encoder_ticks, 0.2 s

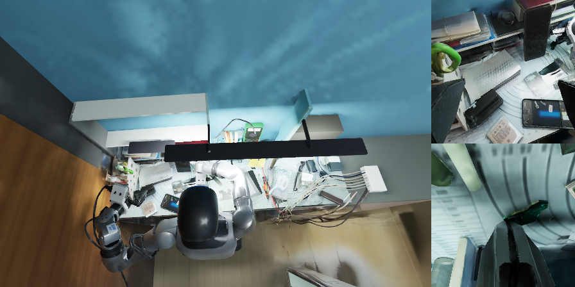R joints -91 -13 102 29 -24 -4 52, 328 16 14, 37 -2 -93, 10 100 1, 0. L joints 38 65 105 -36 -67 85 -51, 161 274 258, 76 -30 -58, -36 -93 1, 82. Camera -25 -38 1046, 42 -2 -91, -6 -100 -1
1007,1900,3211,2379,1776,2007,2639,0,2475,2785,3247,1637,1287,3013,1467,82

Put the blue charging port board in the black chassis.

988,1870,3204,2303,1775,2021,2666,40,2475,2785,3247,1637,1287,3013,1467,82
